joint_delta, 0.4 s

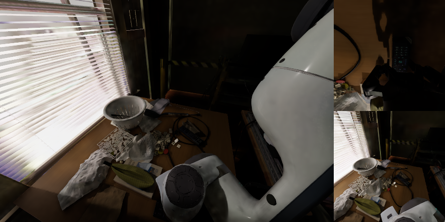R joints 44 47 -3 -108 3 155 41, 462 401 18, 0 0 -100, 0 100 0, 68. Camera 476 481 596, 20 -74 -64, -97 -26 1

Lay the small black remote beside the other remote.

R478381484364514517505501
